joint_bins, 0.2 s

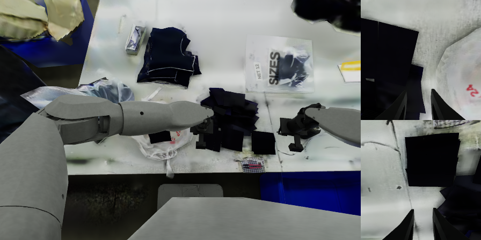R joints -42 -70 88 97 61 34 39, 398 -395 168, 1 0 -100, 11 99 0, 21. L joints 53 23 -106 -82 -46 -17 55, 419 -29 108, 0 -5 -100, 8 100 -5, 28. Torso joints -36. Base. Head 0 69. Camera 159 62 955, 36 1 -93, 0 -100 -1

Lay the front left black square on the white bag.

128 128 130 128 128 128 127 63 119 121 141 135 102 102 131 79 128 128 128 128 128 128
